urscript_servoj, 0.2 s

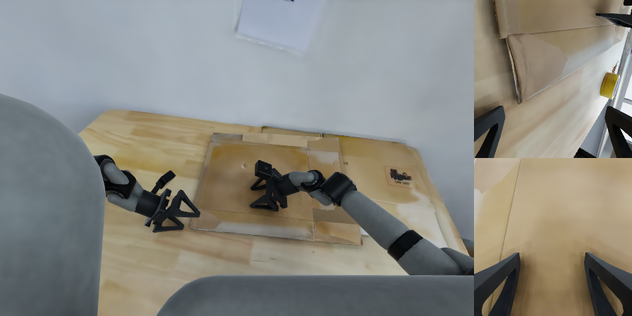R joints -2 32 -27 -106 -9 15 -59, 465 2 25, 6 78 -63, 100 -8 1, 60. L joints -42 58 -68 -80 86 48 -43, 373 185 50, -7 -82 -57, -5 -57 82, 90. Torso joints 640. Base. Camera 66 62 611, 69 -1 -72, 0 -100 1
servoj([-0.0318, 0.5574, -0.4772, -1.8477, -0.1602, 0.2619, -1.0305]) # right
rq_move(86) # right
servoj([-0.7360, 1.0077, -1.1911, -1.3903, 1.5071, 0.8440, -0.7470]) # left
rq_move(0) # left
set_torso([0.640])
set_base([0.000, 0.000, 0.0000])

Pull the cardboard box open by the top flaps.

servoj([-0.0298, 0.5563, -0.4840, -1.8328, -0.1709, 0.2781, -1.0273]) # right
rq_move(85) # right
servoj([-0.7360, 0.9752, -1.1726, -1.3492, 1.4761, 0.8633, -0.7722]) # left
set_base([0.000, 0.000, -0.0002])
